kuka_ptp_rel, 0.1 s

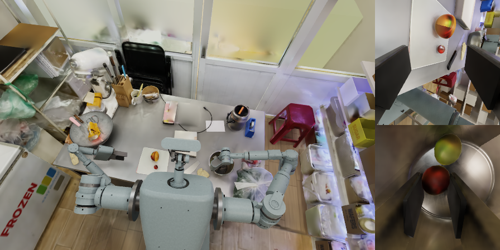R joints -149 -57 -15 120 67 -77 -128, 342 -240 23, 0 0 -100, 64 -77 -1, 26. L joints 26 80 41 107 108 143 -18, 319 411 133, 14 -83 -54, 10 -53 84, 60. Camera -134 -43 1371, 51 3 -86, 9 -100 2

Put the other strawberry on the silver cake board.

R: PTP_REL {A1 0.89, A2 0.01, A3 0.69, A4 0.55, A5 1.17, A6 -0.72, A7 0.05}
R: GRIP(23.9)
